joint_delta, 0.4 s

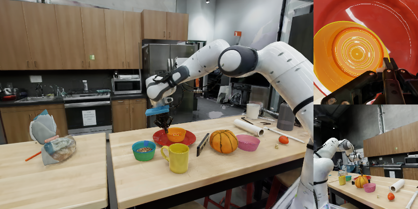R joints 6 42 3 -78 -11 107 66, 670 61 53, -21 -17 -96, 77 57 -27, 2. Camera -43 649 451, 79 -57 -24, -59 -81 -1

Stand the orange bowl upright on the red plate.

R505503493500519506493498
